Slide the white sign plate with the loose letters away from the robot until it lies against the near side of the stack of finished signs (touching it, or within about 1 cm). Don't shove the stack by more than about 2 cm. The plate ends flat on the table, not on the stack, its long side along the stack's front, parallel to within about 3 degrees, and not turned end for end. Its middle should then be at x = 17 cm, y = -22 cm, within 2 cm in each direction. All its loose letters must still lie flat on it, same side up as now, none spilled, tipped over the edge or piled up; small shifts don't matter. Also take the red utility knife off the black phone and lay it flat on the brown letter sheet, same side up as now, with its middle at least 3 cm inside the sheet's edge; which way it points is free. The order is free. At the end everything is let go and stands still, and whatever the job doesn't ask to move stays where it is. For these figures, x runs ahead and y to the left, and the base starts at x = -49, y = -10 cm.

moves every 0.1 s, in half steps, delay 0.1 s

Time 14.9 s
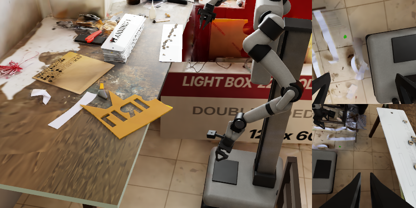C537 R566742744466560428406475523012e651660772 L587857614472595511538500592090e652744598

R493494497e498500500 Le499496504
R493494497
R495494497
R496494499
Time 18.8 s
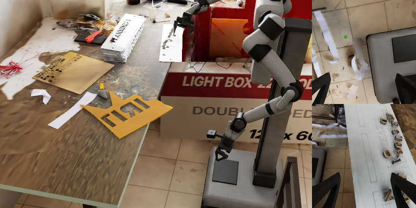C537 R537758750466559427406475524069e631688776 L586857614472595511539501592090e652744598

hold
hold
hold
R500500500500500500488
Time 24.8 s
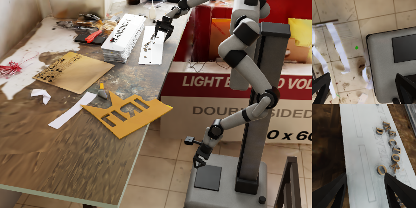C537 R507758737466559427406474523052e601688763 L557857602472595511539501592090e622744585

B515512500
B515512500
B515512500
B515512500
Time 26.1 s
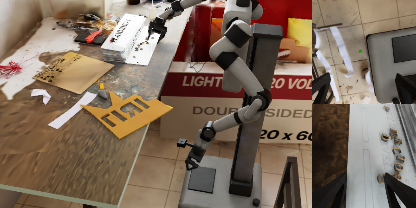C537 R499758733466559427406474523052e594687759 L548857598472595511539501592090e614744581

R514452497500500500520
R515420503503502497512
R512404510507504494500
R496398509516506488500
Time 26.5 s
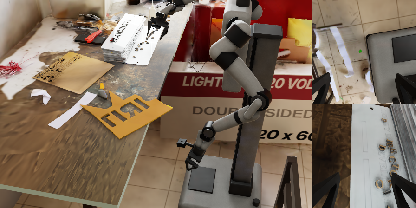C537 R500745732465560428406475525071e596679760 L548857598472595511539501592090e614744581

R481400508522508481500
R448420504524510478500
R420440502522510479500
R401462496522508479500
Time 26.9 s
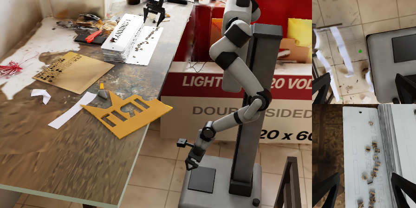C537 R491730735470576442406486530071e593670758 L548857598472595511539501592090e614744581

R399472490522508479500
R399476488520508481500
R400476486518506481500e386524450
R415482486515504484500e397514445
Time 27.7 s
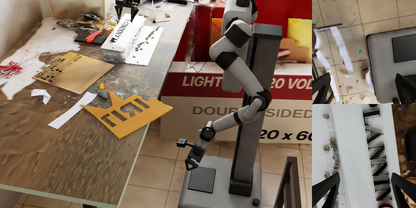C537 R460727736486593466408500539071e559676742 L548857598472595511539501592090e614744581

R490492490
R501494496
R502496502
R502496502
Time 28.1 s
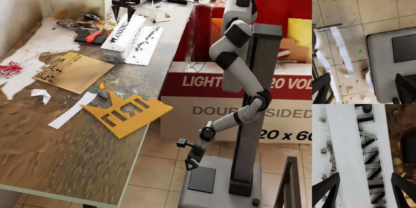C537 R458726735486593466408500538071e556676739 L548857598472595511539501592090e614744581

R502496502
R502496502
hold
hold
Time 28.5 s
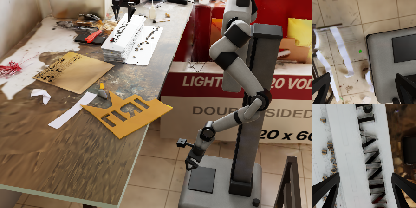C537 R459726735487593466408501538071e555675739 L548857598472595511539501592090e613744582

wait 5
B505502500
B510501500
B515501500
B518501500
B519501500
B519501500
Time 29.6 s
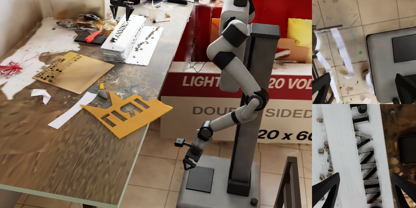C537 R455726736487593466408501538071e552675740 L544857599472595511539501592090e610744582

B519501500
B519501500
B519501500
B519501500
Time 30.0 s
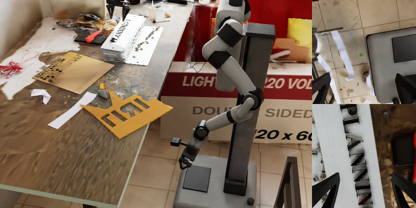C537 R450726737487593466408501538071e548675741 L539857600472595511539501592090e605744583

B519501500
B519501500
B519501500
B519500500
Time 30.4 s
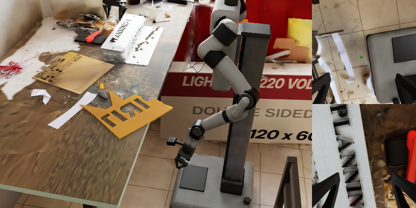C537 R445726738487593466408501538071e543675742 L535857601472595511539501592090e600744584

B518500500
B518500500
B518500500
B519500500
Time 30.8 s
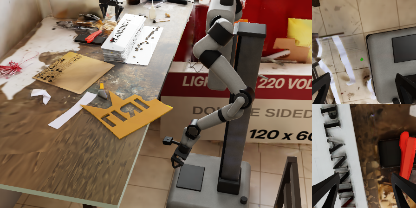C537 R441726739487593466408501538071e538675743 L530857602472595511539501592090e595744585

B519500500
B519500500
B519500500
B519500500
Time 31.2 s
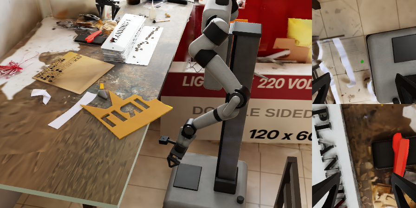C537 R436726740487593466408501538071e533675744 L525857603472595511539501592090e591744586

B519500500
B519500500
B519500500
B519500500
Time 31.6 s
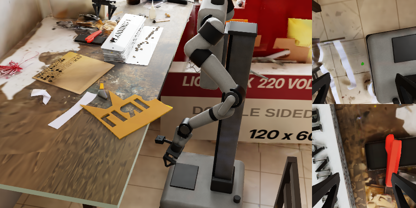C537 R431726741487593466408501538071e529675745 L521857604472595511539501592090e586744588

B519500500
B518499500
B518499500
B518499500
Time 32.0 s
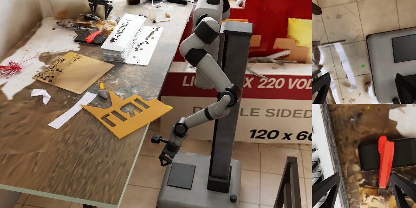C537 R427726742487593466408501538071e524675746 L516857605472595511539501592090e581744589

B519499500
B519499500
B519499500
B519499500
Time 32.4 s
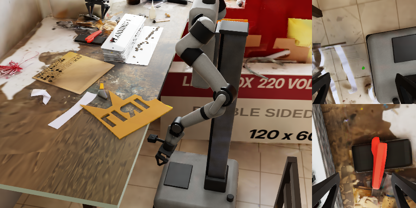C537 R422726743487593466408501538071e519675747 L511857606472595511539501592090e577744590

B519499500
B519499499
B519499500
B514499500
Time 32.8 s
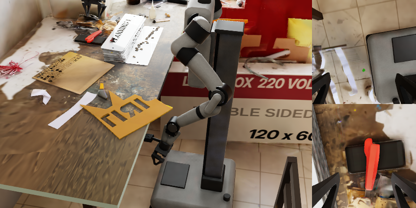C537 R417726744487593466408501538071e515675748 L506857607472595511539501592090e572744591

B509499500
hold
hold
hold
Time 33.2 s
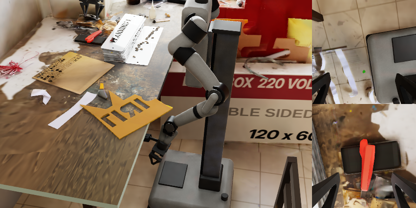C537 R415726745487593466408501538071e512676749 L504857608472595511539501592090e570744591

hold
R497532505502502500500
R496564511
R497592513500504500500
R500604510500506498500
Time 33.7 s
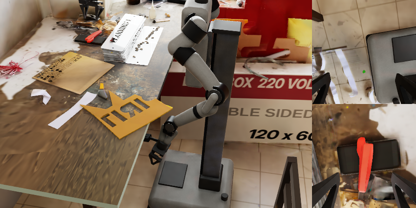C537 R415735746486593467408500539071e512679748 L504857608472595511539501592090e570744591

R499588504
R498570500
R498554498
R498546500
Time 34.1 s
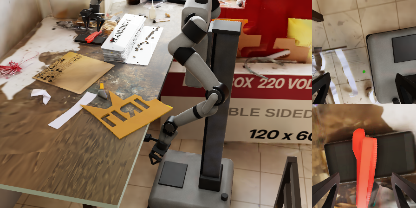C537 R415749747486593467409501540071e510686747 L504857608472595511539501592090e570744591

R498538500
R500534498
R498520498
R498508498
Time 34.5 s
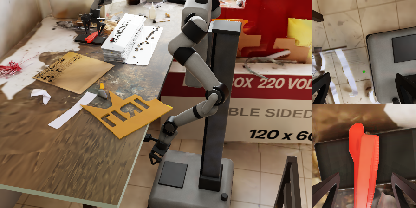C537 R415755747486593467409501540071e510688746 L504857608472595511539501592090e570744591

hold
hold
hold
hold
hold
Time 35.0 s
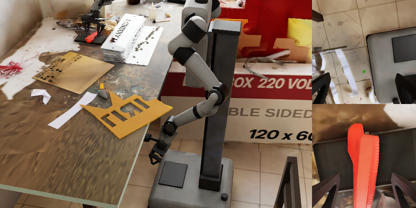C537 R414755747486593467409500541071e509689746 L504857608472595511539501592090e570744591

hold
hold
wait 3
R500500500500500500460
R500498500500500500460
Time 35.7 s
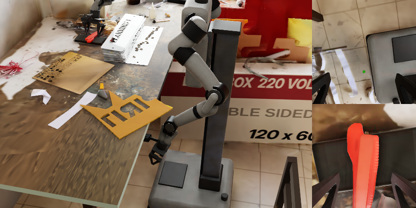C537 R414755747486593467409500541058e509689746 L504857608472595511539501592090e570744591

R500498500500500500460
R500498500500500500463
R500498500500500500469
R500498500500500500469
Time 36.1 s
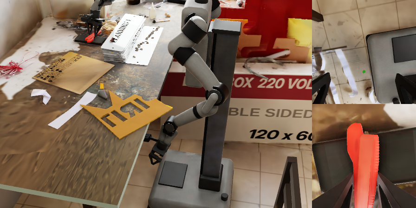C537 R414755747486593467409500541032e509689746 L504857608472595511539501592090e570744591

R500498500500500500469
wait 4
R500480492
R498460484
R497450451
R496446429
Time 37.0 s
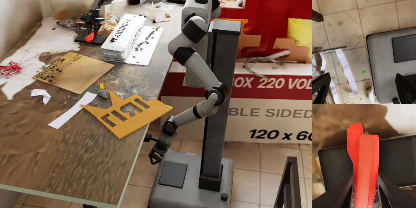C537 R414751743486593467409501541032e510687746 L504857608472595511539501592090e570744591

R496458402
R494470393
R495482386
R493486379
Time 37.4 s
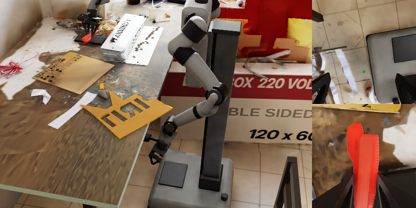C537 R414745723486594468409500542032e509685745 L504857608472595511539501592090e570744591

R494490374
R492492377
R494496374
R496500374
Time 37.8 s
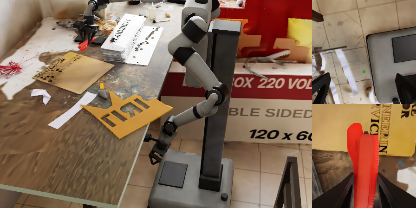C537 R412745699486593468409500542032e504686737 L504857608472595511539501592090e570744591

R496506374
R495512378
R497522396
R500528410
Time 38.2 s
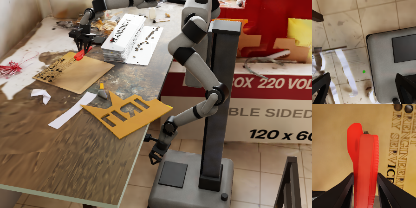C537 R411746676485593467409500541032e498689725 L504857608472595511539501592090e570744591

R499532434
R499532449
R501532469
R501532477
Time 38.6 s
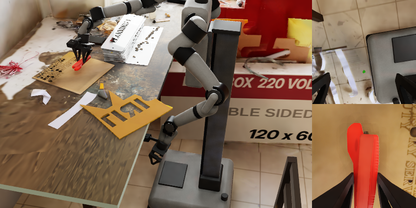C537 R411752666485593467409500541032e496692717 L504857608472595511539501592090e570744591

R502528489
R500526492
R499514496
R499504496
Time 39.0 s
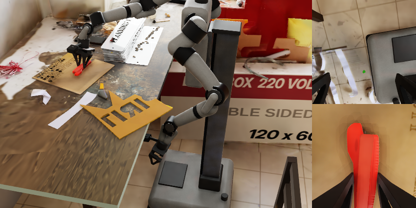C537 R411757664486593467409501541032e496694715 L504857608472595511539501592090e570744591

hold
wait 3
R500498500500500502540
R500496500500500502540
R502498500500500500536
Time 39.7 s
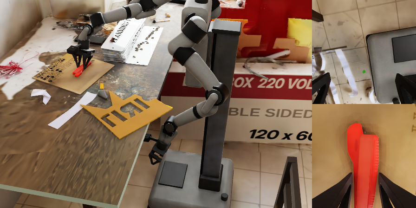C537 R411757663485593467409500541056e495694714 L504857608472595511539501592090e570744591

R503502503500500498516
R503480503
R503460503
R507430505
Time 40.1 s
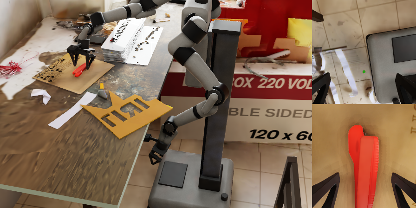C537 R411754664485593467409500541071e496692716 L504857608472595511539501592090e570744591

R512414506
R518408514
R526408523
R537416528
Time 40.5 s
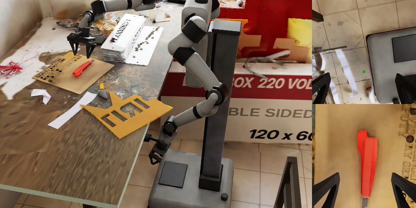C537 R415736665485593466408500540071e497685721 L504857608472595511539501592090e570744591

R545424535
R529458526
R510486516
R503502503
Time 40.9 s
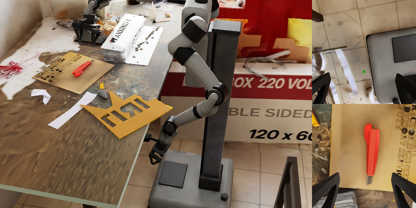C537 R420726669484593467408499540071e499680728 L504857608472595511539501592090e570744591

R504502499
R504500499
R504500499
hold
hold
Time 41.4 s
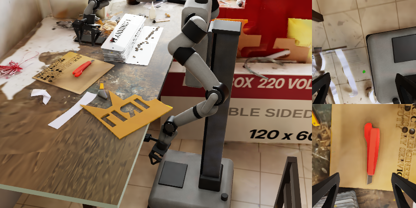C537 R420727669485593467409499540071e499680728 L504857608472595511539501592090e570744591

hold
hold
hold
hold
